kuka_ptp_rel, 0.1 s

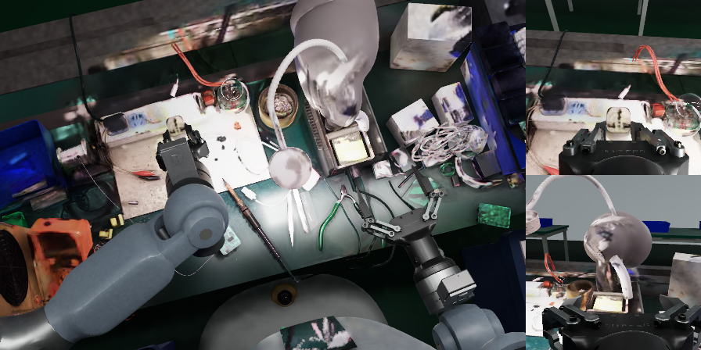R joints -123 80 35 135 7 7 -3, 309 -209 162, 96 13 -23, 14 -99 2, 103. L joints 23 -49 36 -117 -93 15 -78, 504 130 83, 69 6 -72, 8 -100 0, 32. Camera 183 39 1108, 19 -5 -98, -24 -97 0

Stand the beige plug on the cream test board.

L: PTP_REL {A1 0.97, A2 -0.86, A3 1.24, A4 -0.86, A5 2.09, A6 -1.05, A7 -1.41}
L: GRIP(0.0)
